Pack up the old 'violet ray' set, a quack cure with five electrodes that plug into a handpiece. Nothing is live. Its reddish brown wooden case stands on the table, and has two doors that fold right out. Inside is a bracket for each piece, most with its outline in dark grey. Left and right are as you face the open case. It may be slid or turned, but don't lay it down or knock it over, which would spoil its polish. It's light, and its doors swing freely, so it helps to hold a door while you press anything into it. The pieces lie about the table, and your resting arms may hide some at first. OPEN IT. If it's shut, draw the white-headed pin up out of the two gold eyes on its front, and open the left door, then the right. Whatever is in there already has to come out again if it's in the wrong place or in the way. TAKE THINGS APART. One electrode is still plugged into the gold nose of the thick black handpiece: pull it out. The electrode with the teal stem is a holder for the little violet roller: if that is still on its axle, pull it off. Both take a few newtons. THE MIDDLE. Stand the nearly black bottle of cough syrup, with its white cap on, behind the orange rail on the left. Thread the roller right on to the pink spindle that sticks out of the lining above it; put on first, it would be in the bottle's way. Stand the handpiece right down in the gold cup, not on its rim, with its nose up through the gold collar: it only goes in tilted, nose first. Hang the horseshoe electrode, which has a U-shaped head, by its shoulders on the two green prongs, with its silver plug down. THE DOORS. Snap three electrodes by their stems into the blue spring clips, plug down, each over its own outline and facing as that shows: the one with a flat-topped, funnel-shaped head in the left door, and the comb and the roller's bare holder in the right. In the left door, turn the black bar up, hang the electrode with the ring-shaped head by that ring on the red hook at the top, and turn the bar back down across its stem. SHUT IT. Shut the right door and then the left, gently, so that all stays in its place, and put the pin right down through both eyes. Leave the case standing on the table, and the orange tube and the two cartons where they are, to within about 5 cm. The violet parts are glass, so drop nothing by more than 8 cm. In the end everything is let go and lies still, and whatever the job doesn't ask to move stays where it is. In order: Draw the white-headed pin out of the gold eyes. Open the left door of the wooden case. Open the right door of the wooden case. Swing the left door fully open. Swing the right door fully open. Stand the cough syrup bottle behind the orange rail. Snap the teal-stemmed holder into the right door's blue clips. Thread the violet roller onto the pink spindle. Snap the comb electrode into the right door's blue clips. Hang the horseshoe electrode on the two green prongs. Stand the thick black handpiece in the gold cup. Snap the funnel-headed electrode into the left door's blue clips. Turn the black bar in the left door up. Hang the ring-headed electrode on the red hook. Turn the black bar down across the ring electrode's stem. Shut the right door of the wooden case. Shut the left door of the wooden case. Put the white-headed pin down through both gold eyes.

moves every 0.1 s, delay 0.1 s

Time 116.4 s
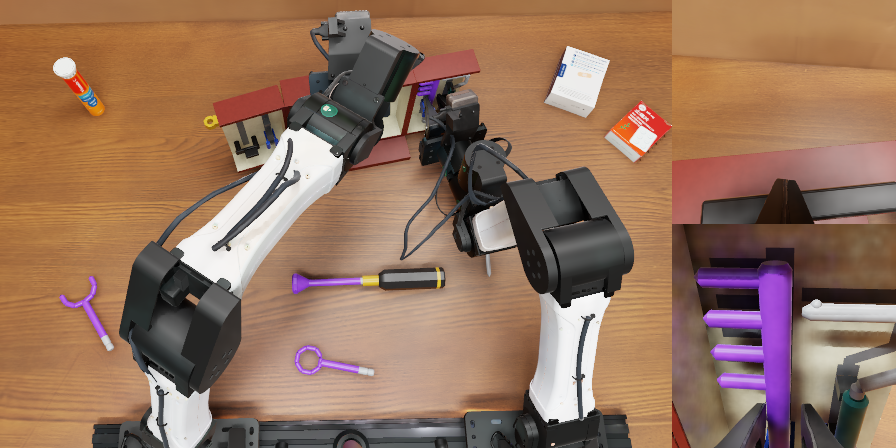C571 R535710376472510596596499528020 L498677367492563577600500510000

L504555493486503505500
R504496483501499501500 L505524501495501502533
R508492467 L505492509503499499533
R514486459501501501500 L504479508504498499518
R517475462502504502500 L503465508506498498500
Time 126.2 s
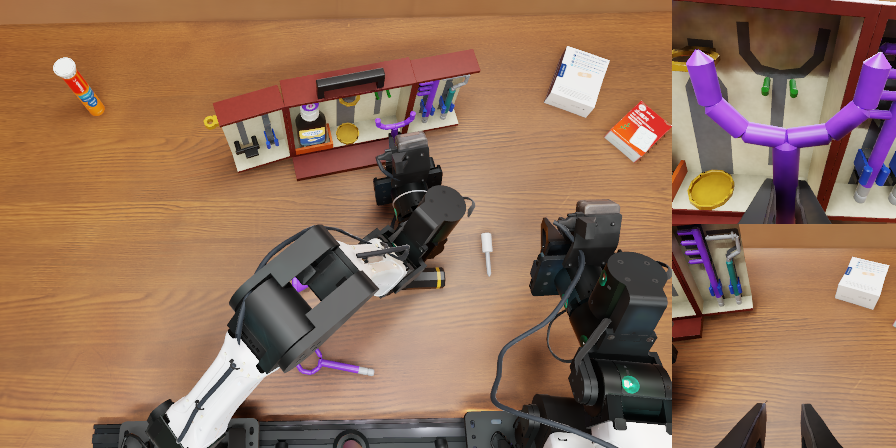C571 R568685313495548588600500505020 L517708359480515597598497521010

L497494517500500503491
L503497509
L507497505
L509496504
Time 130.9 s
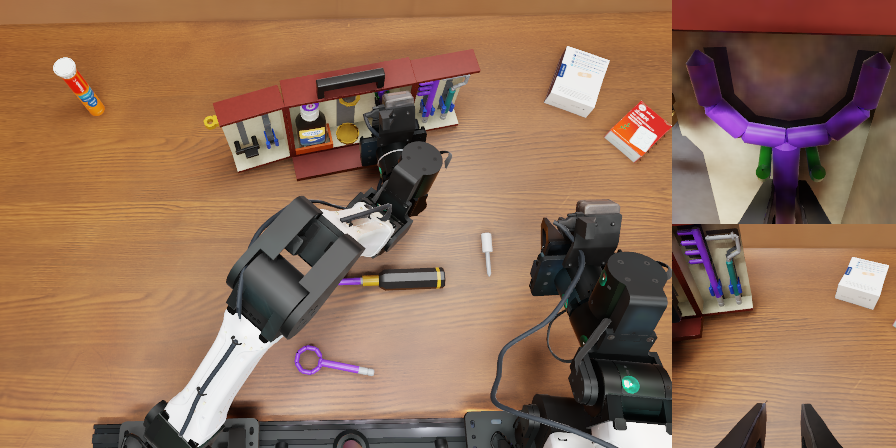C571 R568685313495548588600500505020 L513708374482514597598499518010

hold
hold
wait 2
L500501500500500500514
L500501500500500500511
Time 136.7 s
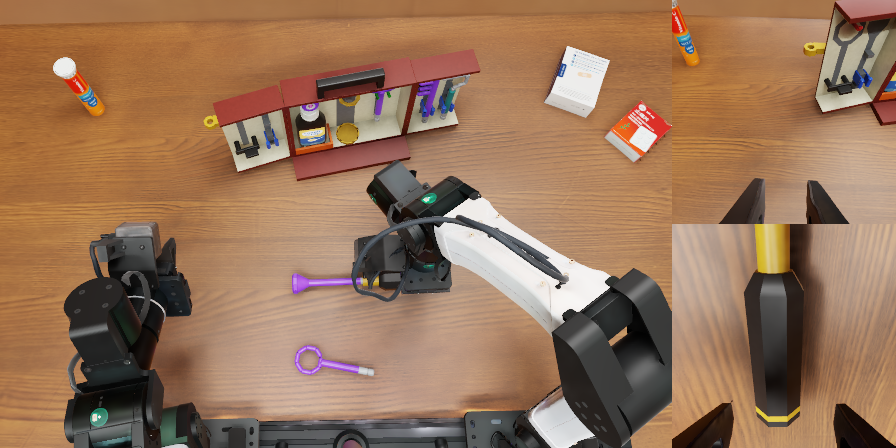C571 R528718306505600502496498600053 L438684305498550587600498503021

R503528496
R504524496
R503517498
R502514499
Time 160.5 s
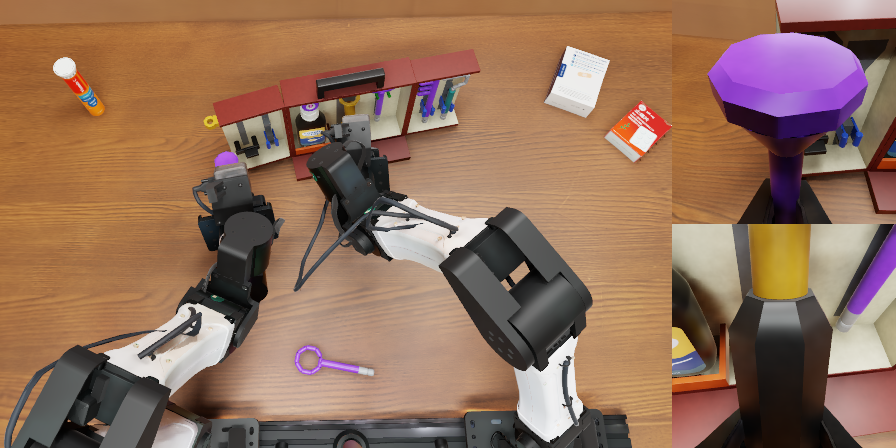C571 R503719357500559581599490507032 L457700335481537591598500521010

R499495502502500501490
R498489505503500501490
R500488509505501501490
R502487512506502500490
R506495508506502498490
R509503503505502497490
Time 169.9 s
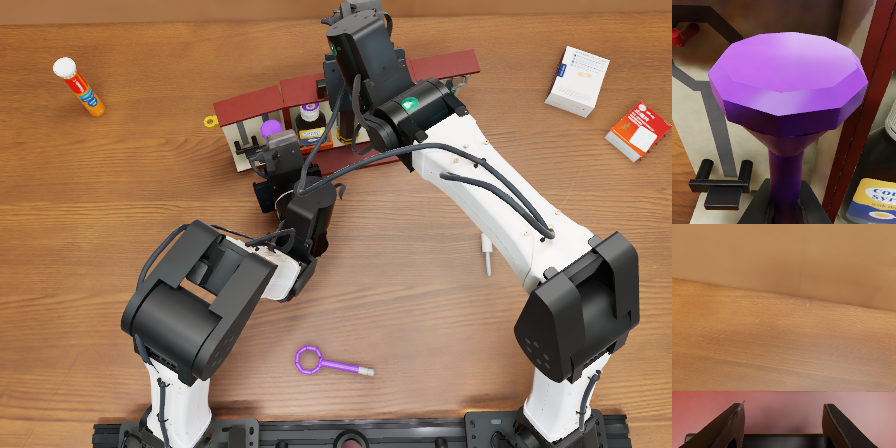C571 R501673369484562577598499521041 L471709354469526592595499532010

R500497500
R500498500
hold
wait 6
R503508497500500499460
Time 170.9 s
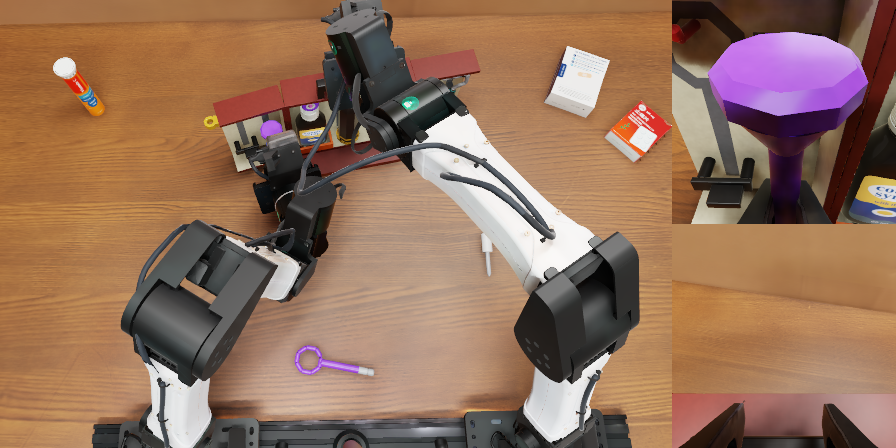C571 R501673369484561577598500521041 L471709354469526591595499532010

R505517494499500498460
R506531492496500496484
R507539490493500495500
R506537490492500495500
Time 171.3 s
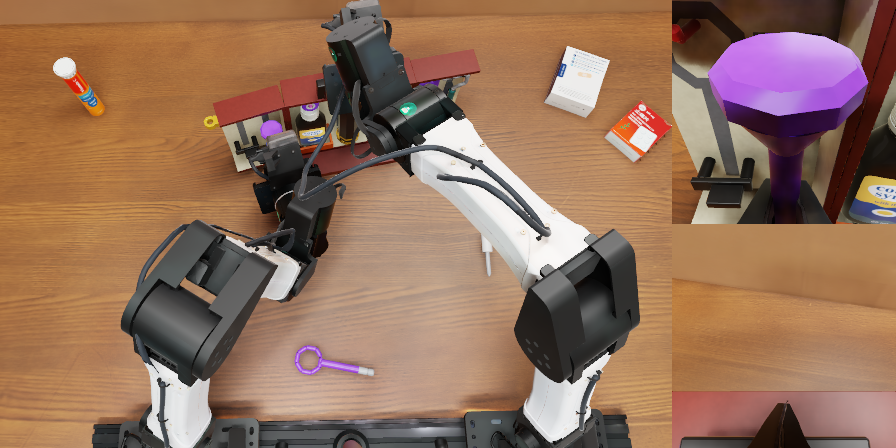C571 R501677369484562577598499521000 L471709354469526591595499532010

R506540488491499494500
R505543488489499494500
R505549487488499493500
R505552487487499493500
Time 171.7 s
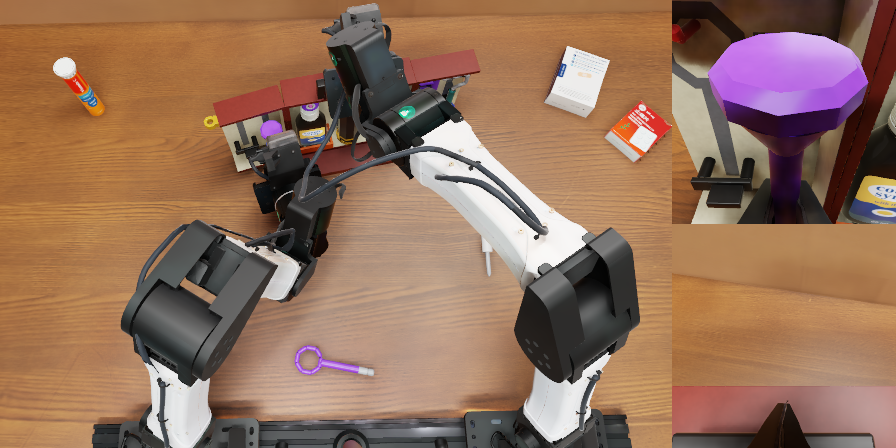C571 R501678369484562577598499521000 L471709354469526591595499532010

R505556487486499492500
R504558488486499492500
R504558488486499492500
R504558488486499492500
R504558488486499492500
R504558488486499492500
R504558488486499492500
R504558488486499492500
R504558488486499492500
R504558488486499492500
R504558488486499492500
R504558488486499492500 L499501504501502500491
R504558488486499492500 L498502508502504500491
R504558488486499492500 L498503507501504500491
R504558488486499492500 L500506507499506502491
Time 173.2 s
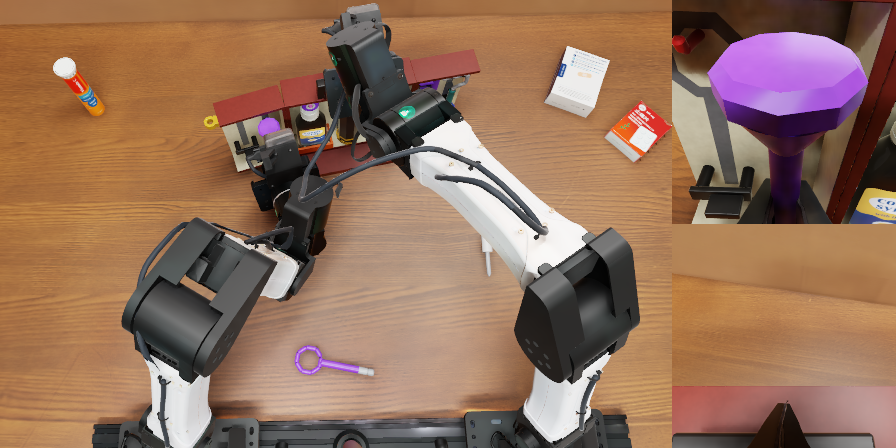C571 R501678369484562577598499521000 L469709355469524592595498532010

R504558488486499492500 L502505507500507502491
R504558488486499492500 L502505508500507502491
R504558488486499492500 L501506508499507502491
R504558488486499492500 L502505508500508502491
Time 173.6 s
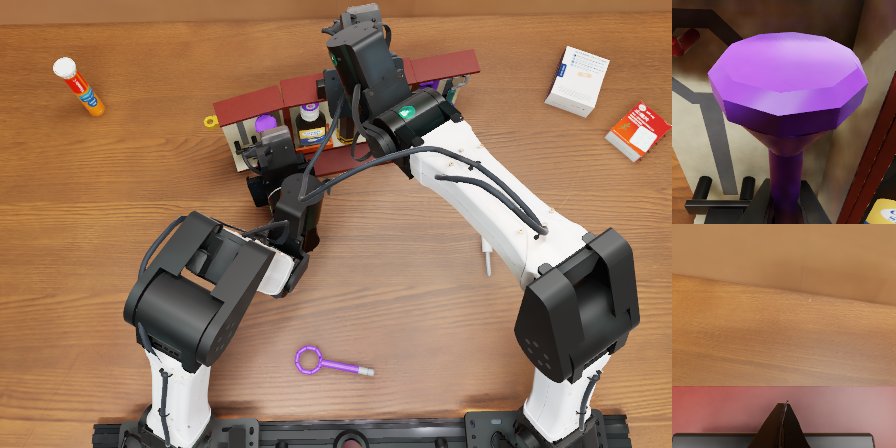C571 R501678369484562577598499521000 L468710357472524593596498529010

R504558488486499492500 L502503509501507501491
R504558488486499492500 L503504506500506502491
R504558488486499492500 L504503504499505501491
R504558488486499492500 L504501503500504501491
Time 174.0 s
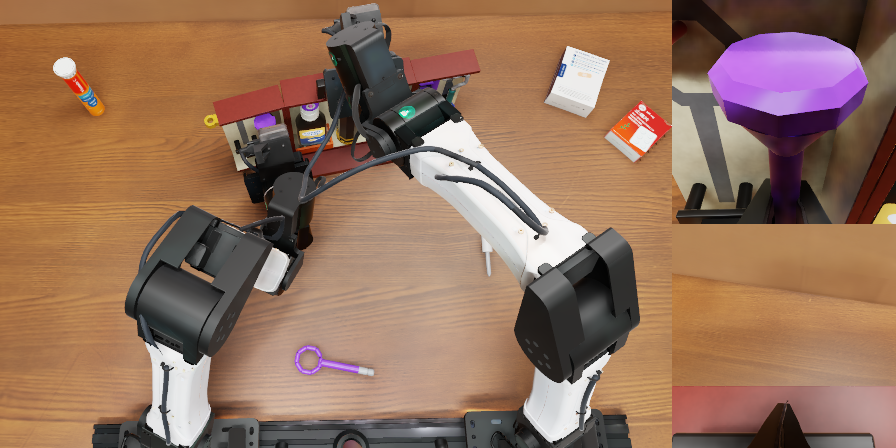C571 R501678369484562577598499521000 L468710359476523594597498525010

R504558488486499492500 L503500502500503501491
R504558488486499492500 L503500502
R504558488486499492500 L503500502
R504558488486499492500 L502500502
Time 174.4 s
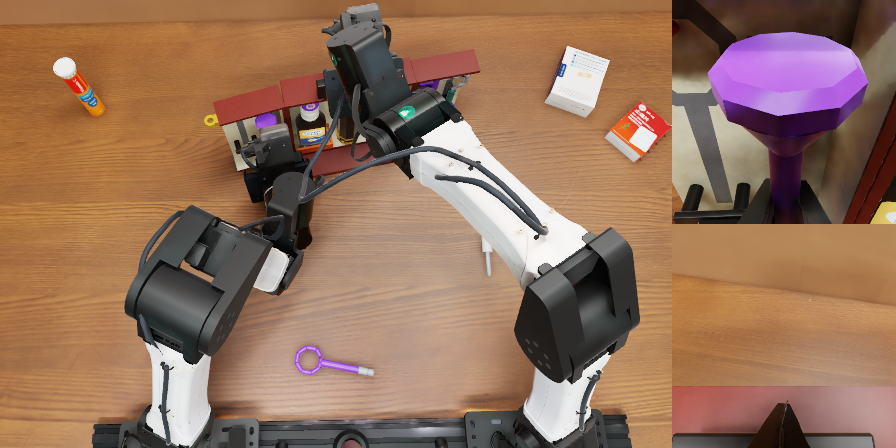C571 R501678369484562577598499521000 L469711359477523595597499524010

R504558488486499492500 L501500502
R504558488486499492500
R504558488486499492500
R504558488486499492500
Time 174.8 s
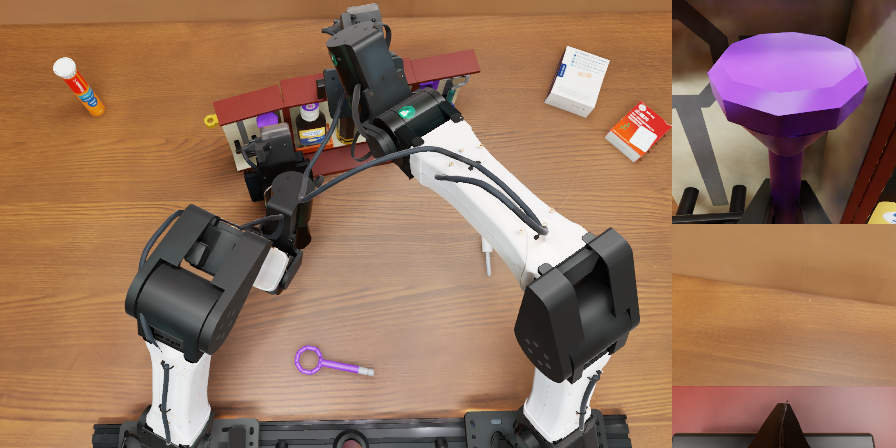C571 R501678369484562577598499521000 L469711359478523595597499522010

R504558488486499492500
R504558488486499492500
R504558488486499492500 L499500502
R504558488486499492500 L499501504
R504558488486499492500 L498501506
R504558488486499492500 L498501506
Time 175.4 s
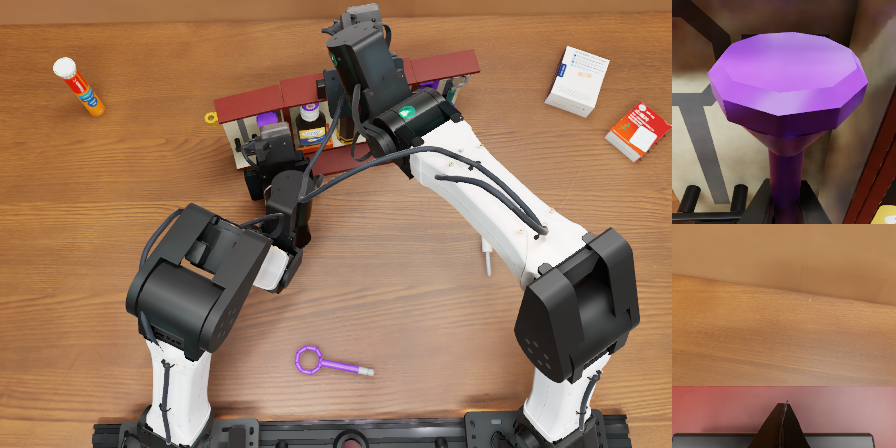C571 R501678369484562577598499521000 L469711360478523595597499523010

R504558488486499492500 L498501506
R504558488486499492500 L498500508
R504558488486499492500 L498499509
R504558488486499492500 L498497510
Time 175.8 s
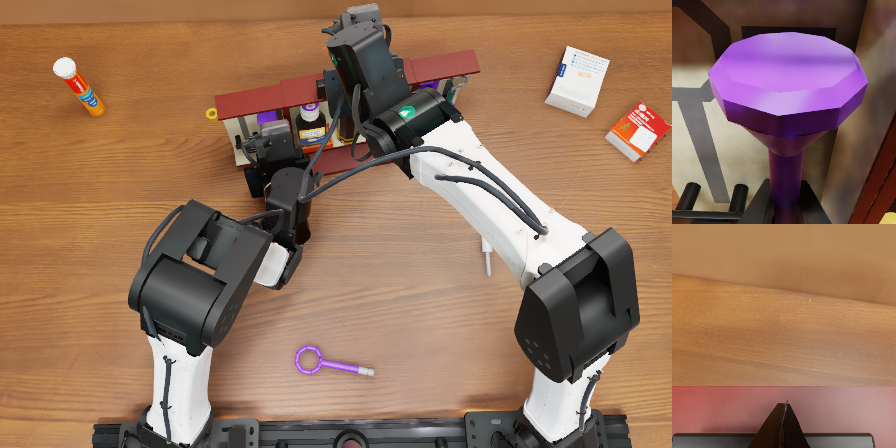C571 R501678369484562577598499521000 L468712362478523595597499522010

R504558488486499492500 L499498507
R504558488486499492500 L500499503
R504558488486499492500 L500499503
R504558488486498492500 L499499503
R504558488486499492500 L499499503
R504558488486499492500 L500499503
R504558488486499492500 L500499503
R504558488486499492500 L499499503
R504558488486498492500 L499499503500500499514
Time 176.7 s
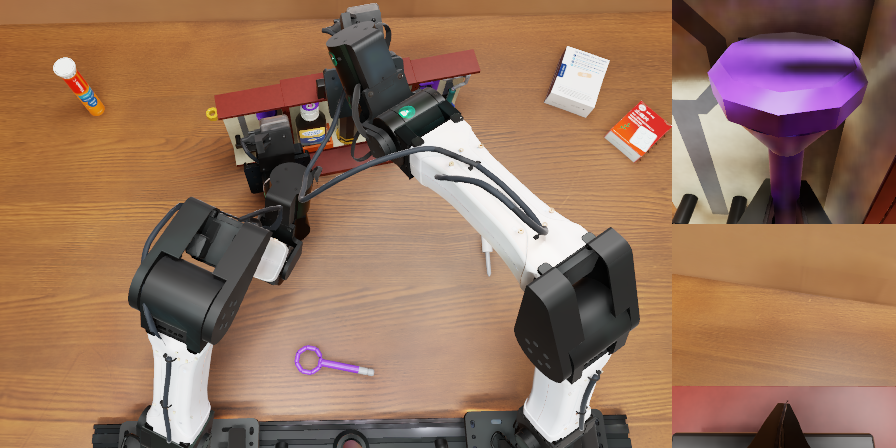C571 R501678369484562577598499521000 L468711363478523595597500523010

R504558488486499492500 L499499503500500499511
R504558488486498492500 L499500502500500499508
R504558488486498492500 L501503498
R504558488486499492500 L501504497
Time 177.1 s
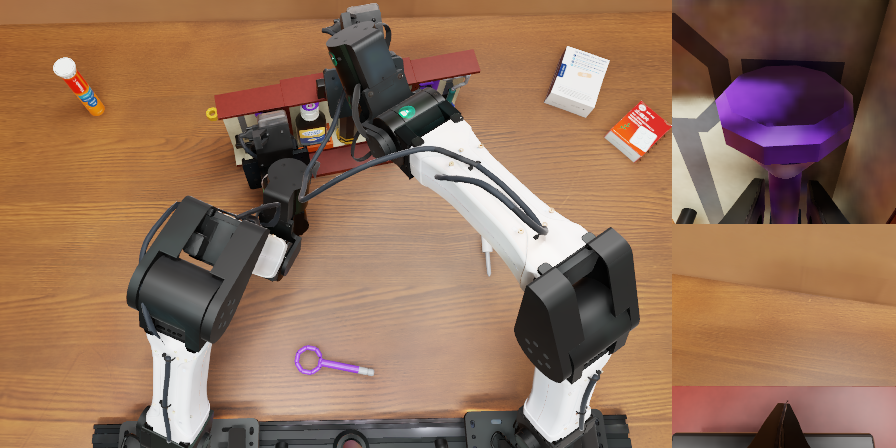C571 R501678369484562577598499521000 L468710365478522595597499523021

R504558488486498492500 L501503497
R504558488486499492500 L501503497
R504558488486498492500 L501503497
R504558488486498492500 L501503497
R504558488486498492500 L501503497
R504558488486498492500 L501503497
R504558488486498492500 L500503498
R504558488486498492500 L499502498
R504558488486498492500 L499502498
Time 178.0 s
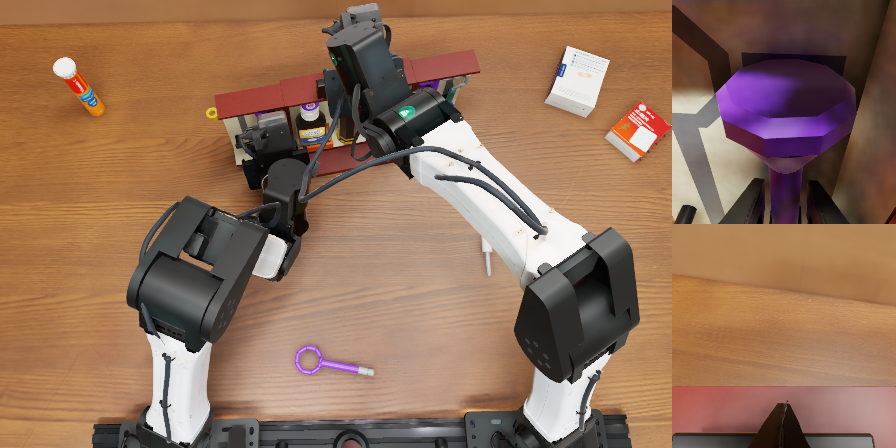C571 R501678369484562577598499521000 L468711364478523595597499523021

R504558488486498492500
R504558488486498492500
R504558488486499492500
R504558488486499492500
R504527494494500495500 L502497483501499499500
R503496500502501498500 L505494466502499498500
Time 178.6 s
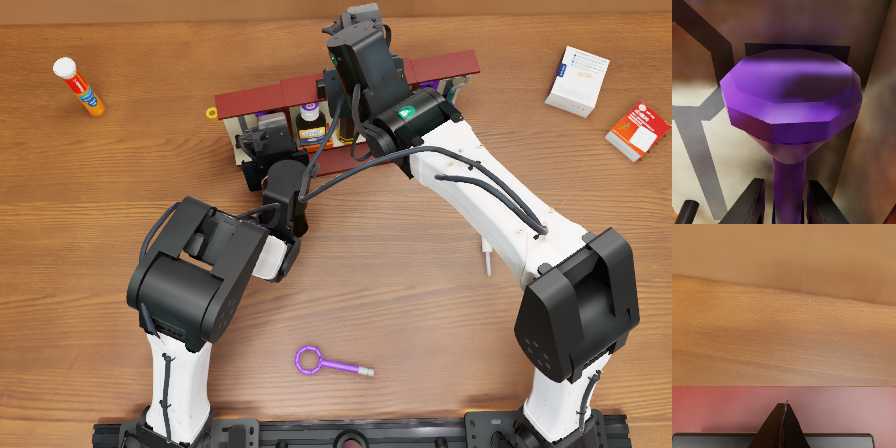C571 R501678369484562577598499521000 L467712363478524595597499523021

R504482500503501498500 L502501460502498499500
R503467501506501499500 L497507464502498500500
R502465503504501499500 L484515481503498500500
R502472502501501497500 L476523494503499501500
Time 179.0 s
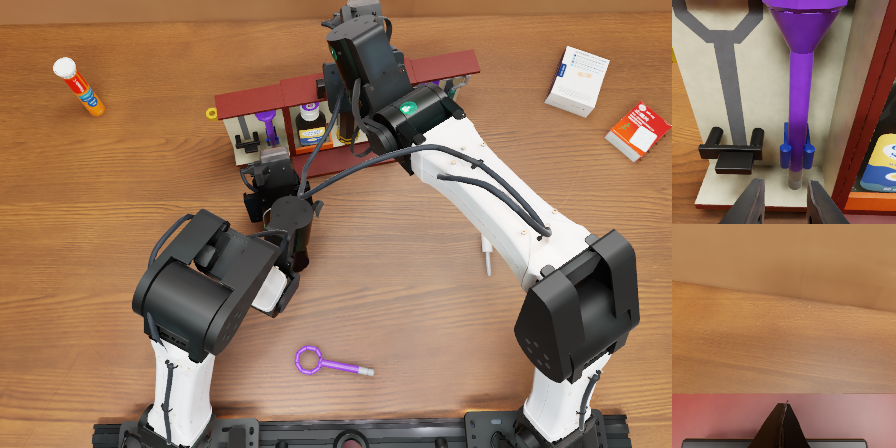C571 R501672370484560578598500521000 L468715350480522595598497521021

R512477491501501497500 L479527499
R521485482502502497500 L482523501499501503500
R538502466502503497500 L493510502500502503500
R551509456503504497500 L497503502500502503500
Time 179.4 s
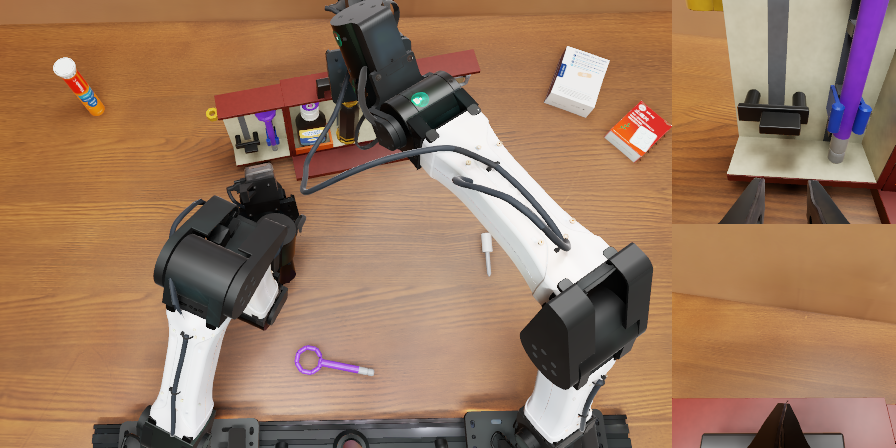C571 R505665366483558580598500520000 L462724350478521595597497523021

R557518451502504497500 L498499502
R555524450501503497500 L497498502
R553529450500503497500 L497498502
R551531449500502497500 L497498502
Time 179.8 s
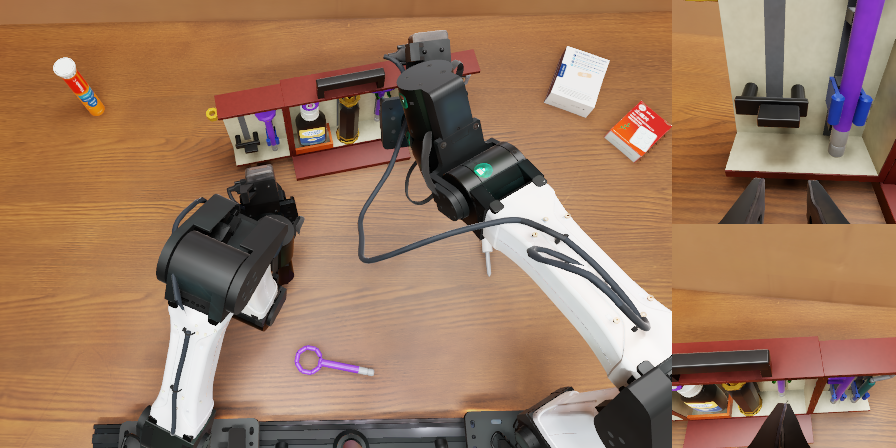C571 R523669350487554583599501515000 L462724350479521596598498521021

R551531450500502497500 L497499502
R551531450500502497500 L498498502
R550532450500502497500 L499499501
R549533450500501497500
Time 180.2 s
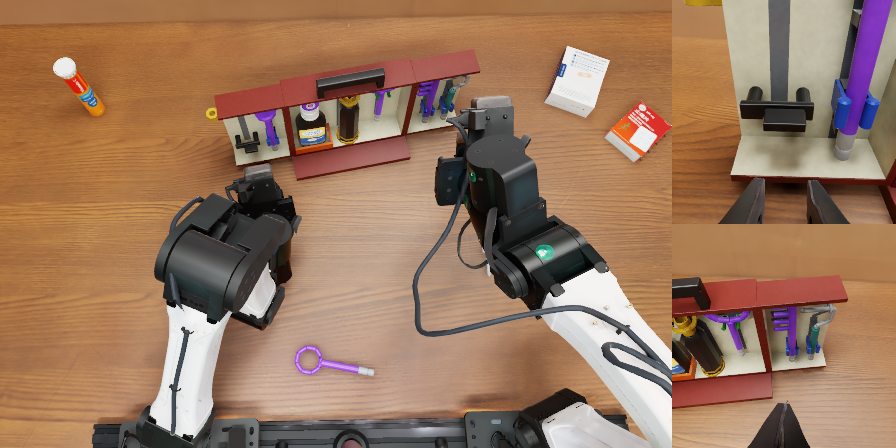C571 R541675335491551586600501509000 L462723350479521596598500521021

R548534450499501497500
R547536450499500497500
R540536455498499497500
R533535460497498497500
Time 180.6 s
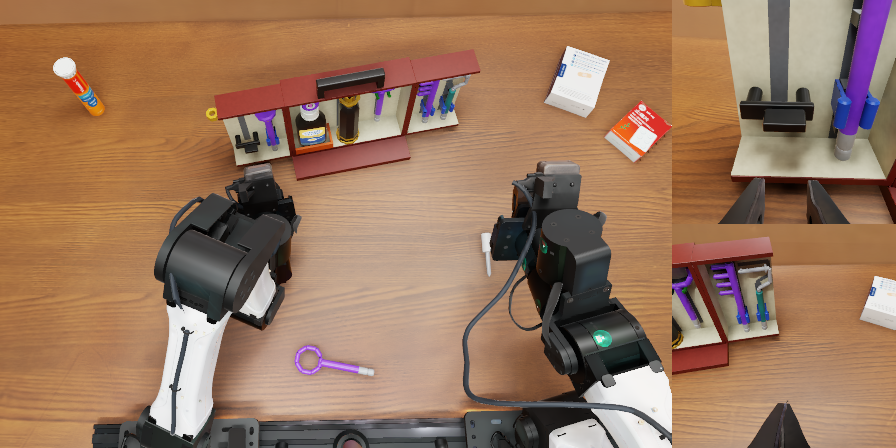C571 R560680319497546589600502502000 L462723350479521596598500521021

R520528473497497498500
R511524482496496500500
R502522489495495500500
R498521493495495499500
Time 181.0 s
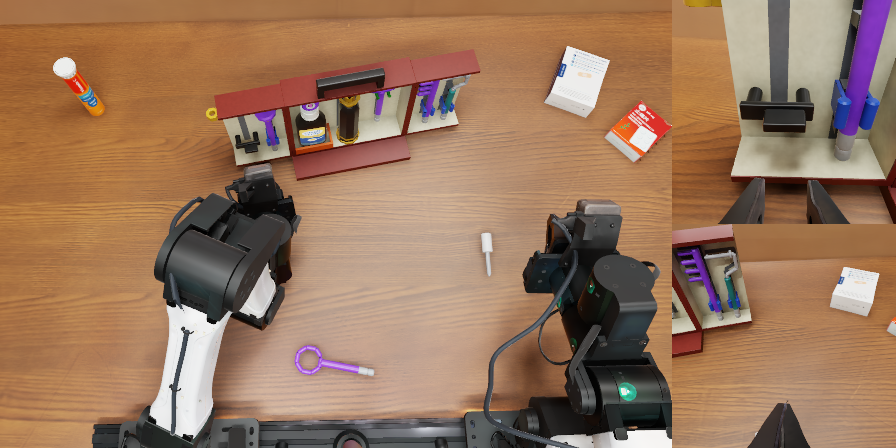C571 R568682313499544590600502500000 L462723350479521596598500521021

R495521495495496499500
R497521495494497499500
R498520495495498499500
R498519495495498499500
